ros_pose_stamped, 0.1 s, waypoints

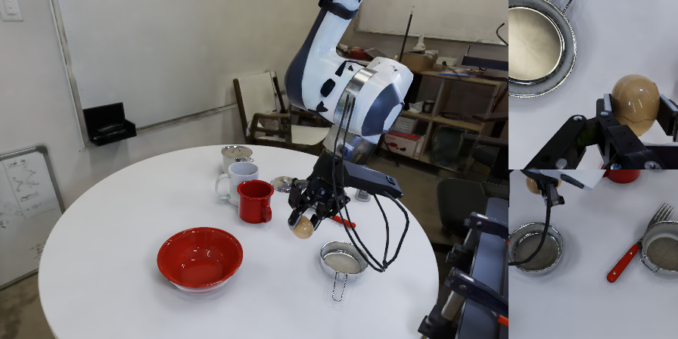R 480 55 89, 21 33 -92, 51 77 39, 44. Camera 242 535 491, 54 -70 -47, -78 -63 4
pose: {position: {x: 0.4800, y: 0.0550, z: 0.0889}, orientation: {x: 0.282, y: 0.938, z: 0.191, w: 0.056}}
gripper: {position: 0.0438}

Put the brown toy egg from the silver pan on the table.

pose: {position: {x: 0.5139, y: 0.0657, z: 0.0519}, orientation: {x: 0.284, y: 0.939, z: 0.184, w: 0.055}}
gripper: {position: 0.0033}
